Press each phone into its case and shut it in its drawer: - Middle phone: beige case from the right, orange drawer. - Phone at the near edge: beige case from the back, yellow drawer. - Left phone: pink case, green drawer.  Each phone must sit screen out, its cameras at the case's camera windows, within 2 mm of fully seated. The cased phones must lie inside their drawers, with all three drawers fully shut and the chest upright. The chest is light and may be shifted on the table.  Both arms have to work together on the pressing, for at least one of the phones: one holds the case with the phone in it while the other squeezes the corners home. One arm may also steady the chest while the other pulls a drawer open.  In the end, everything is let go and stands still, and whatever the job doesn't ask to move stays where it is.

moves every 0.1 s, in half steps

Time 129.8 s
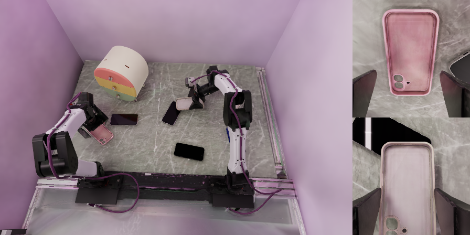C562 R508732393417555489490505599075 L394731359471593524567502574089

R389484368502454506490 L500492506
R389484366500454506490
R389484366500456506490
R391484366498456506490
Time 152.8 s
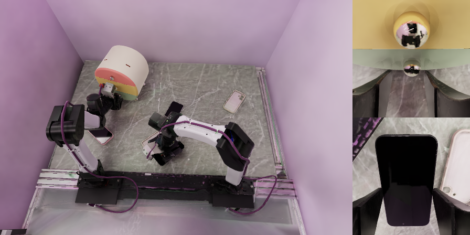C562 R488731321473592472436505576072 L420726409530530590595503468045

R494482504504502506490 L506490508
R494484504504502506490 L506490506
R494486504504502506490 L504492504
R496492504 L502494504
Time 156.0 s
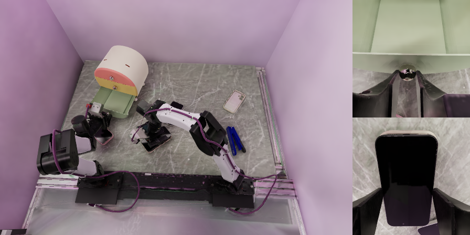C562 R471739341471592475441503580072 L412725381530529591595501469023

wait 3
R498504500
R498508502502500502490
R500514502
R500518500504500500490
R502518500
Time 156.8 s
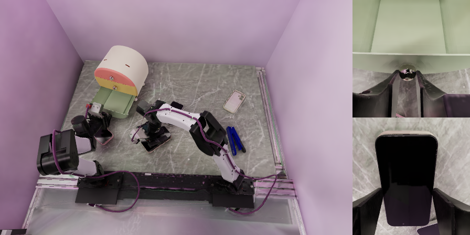C562 R471740342471593476441502580072 L412725381530528591595501469023

R502516500
R502512498
R500510498
R502512496
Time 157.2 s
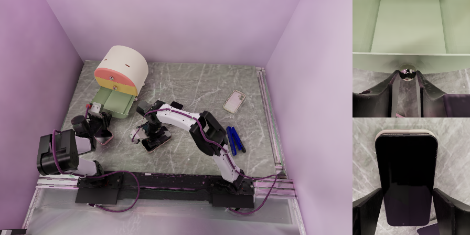C562 R471740342471593476441502581072 L412725381530528591595501469023

R502512496
R502510498
hold
hold
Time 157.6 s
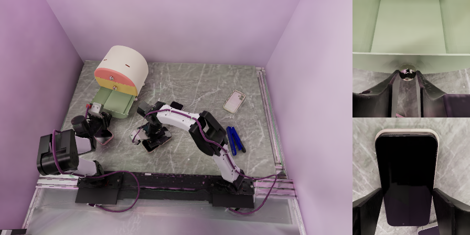C562 R472742342471593477441502581072 L412725380530528591595501469023

hold
hold
hold
hold
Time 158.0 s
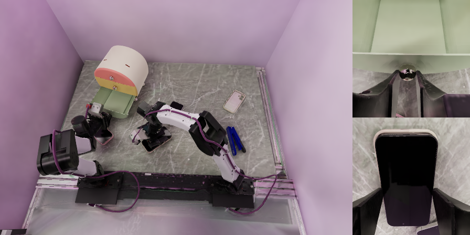C562 R472742342471593477441502581072 L412725380530528591595501469023

R500498498500500500519
R500498498500500500519
R500498498500500500517
hold
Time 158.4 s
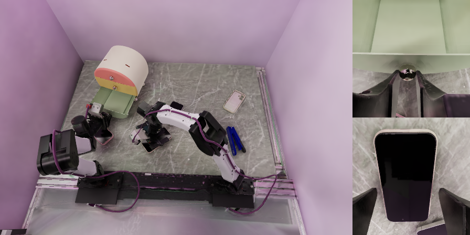C562 R472742342471593477441502581089 L412725380530528591595502469023

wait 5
R502484500
R502468500
R500468500
R500470500
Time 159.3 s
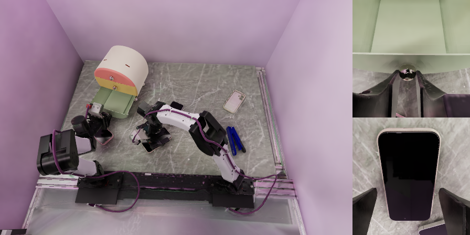C562 R472742341472593476441503581089 L412725380530528591595502469023

R496470504
R496474504
R494474504
R494474504
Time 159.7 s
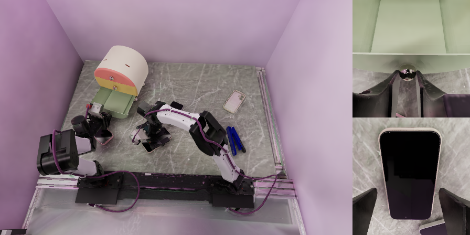C562 R472741341472593476441503581089 L412725380530528591595502469023

R494476504
R496482504
R498492502
hold
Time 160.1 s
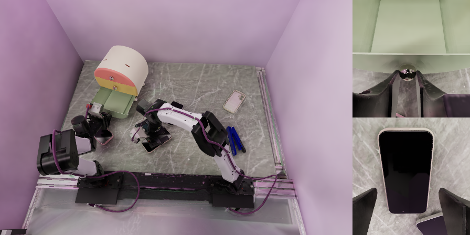C562 R471737342471593477441501581089 L412725380530528591595502469023

R502506500
R502506500
R500506500
R500506500
R500506500
R500506500
R500506500
R500506500
R500506500
R500504500
R500506500
R500504500
R500504500
R500504500
R500504500
R500504500498500500460
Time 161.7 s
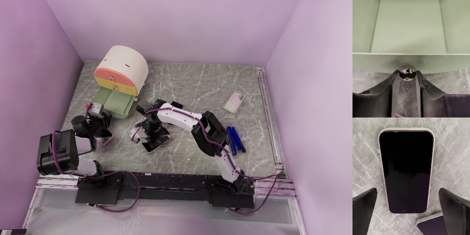C562 R472737342471593477441501581084 L412725380530528591595502468023

R500504500498500500460
R500504500498500500460
R498504498500498500478
R498502498500498500483
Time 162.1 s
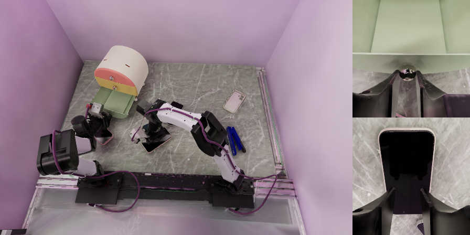C562 R472738342471593477441502581034 L412725380530528591595502468023

R498500498500500500492
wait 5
R494508496
R487518491
R485528491
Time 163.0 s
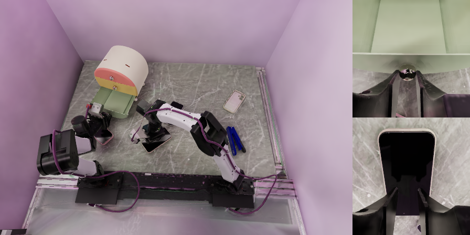C562 R471739342471593477441502581030 L412725380530528591595502468023

R488536493
R494542494
R500548496
R504552496
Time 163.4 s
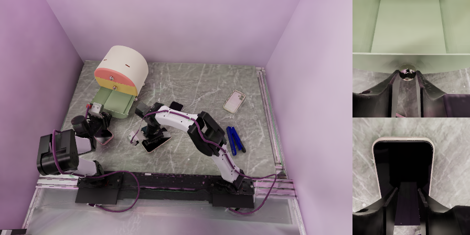C562 R469743341470593477441501581030 L412725380530528591595502468023

R506554496
R506552494
R508546494
R510542493
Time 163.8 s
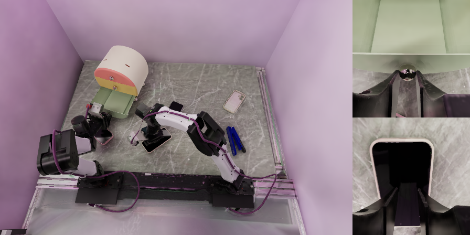C562 R469744342470593478441500581030 L412725380530528591595502468023

R510542491
R510542491
R510542493
R510542491
R510542493
R510542491
R508542492
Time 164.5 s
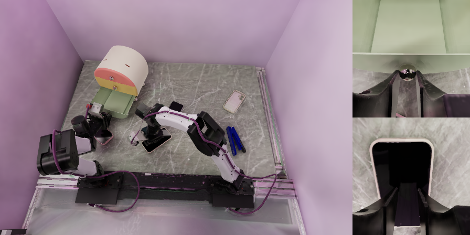C562 R469744342470593478441500581030 L412725380530528591595502468023

R512520491498498496534
R513500489498498494534
R515484485496498494526
R523470479491498490500
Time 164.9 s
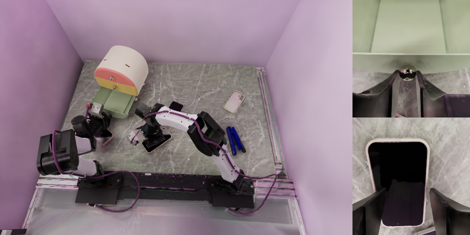C562 R469743342469593479441499581063 L412725380530528591595502468023

R523438485488512499500
R520410495484524507500
R528412500477546517500
R535414510472564530500
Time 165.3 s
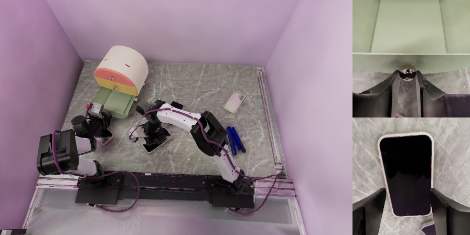C562 R470738341469592476447504585064 L412725380530528591595502468023

R541424516468576536500
R543442514464580538500
R533452514464580538500
R525456515464580540500
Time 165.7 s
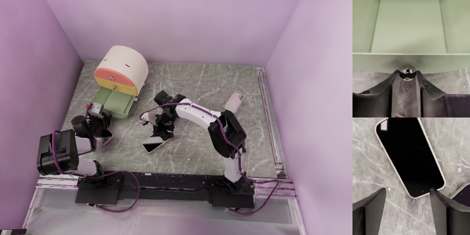C562 R479730346448583480487515598064 L412725380530528591595502468023

R521452517466580542500
R521446521468580544500
R521444525468580546500
R522442529470580546500
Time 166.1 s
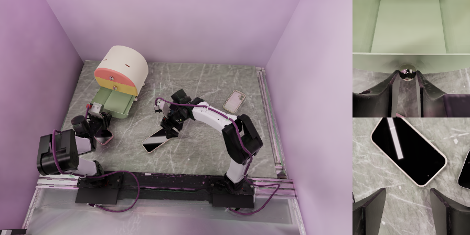C562 R484725350431572493524531592064 L412725380530528591595502468023

R524444531470580544500
R526446531470580544500
R528446531472580544500
R530446530472580544500
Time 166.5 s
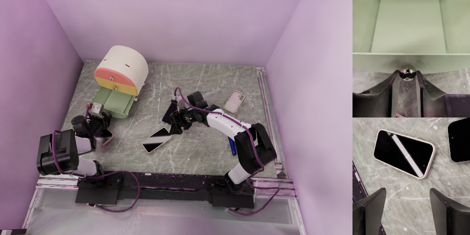C562 R491721355423563513552550569064 L412725380530528591595502468023

R532446534474580541500
R532446538474582539500
R530456534482570533500
R528466531487556527500
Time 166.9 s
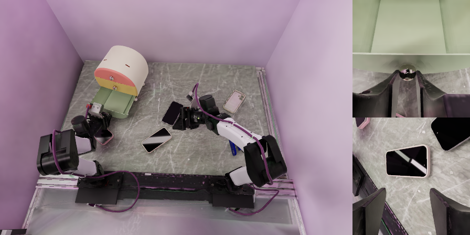C562 R496716359423556530563565542064 L412725380530528591595502468023

R517474525495536518500
R511480521501522512500
R507484518506514508500
R507486514508510506500
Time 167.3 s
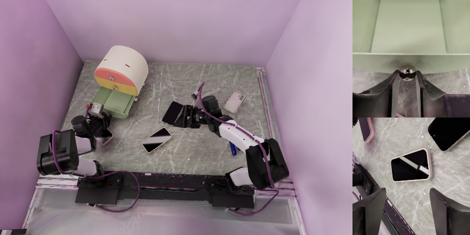C562 R497714361424553537564571529064 L412725380530528591595502468023

R507488512510508503500
R509490510510506503500
R507490510510504501500
R505492510508504502500
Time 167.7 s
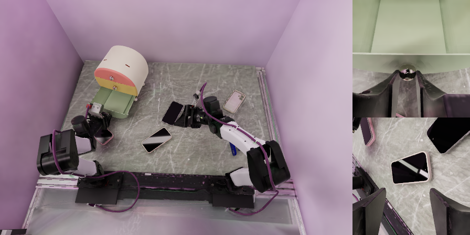C562 R498713362424552540564571529064 L412725380530528591595502468023

R500496506
hold
hold
hold
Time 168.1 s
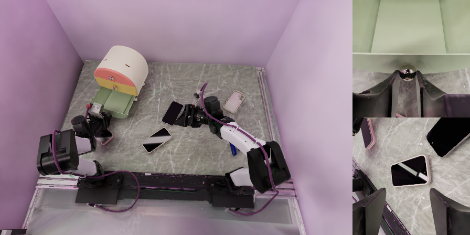C562 R499712363425550542564571530064 L412725380530528591595502468023

hold
L500500500500500500540
L500500500500500500540
L500500502500500500540
